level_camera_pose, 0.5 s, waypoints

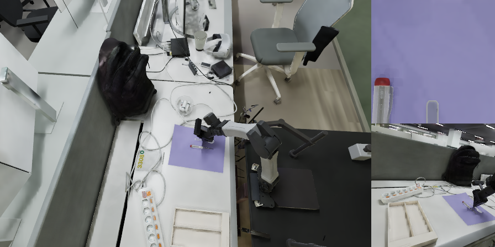R 116 1135 467, -55 83 7, 15 1 99, 9. Camera 1155, 0 89 45, 100 0 0
R529784367445583507515501599009

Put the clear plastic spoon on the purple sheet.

R528783367444583507514501599000
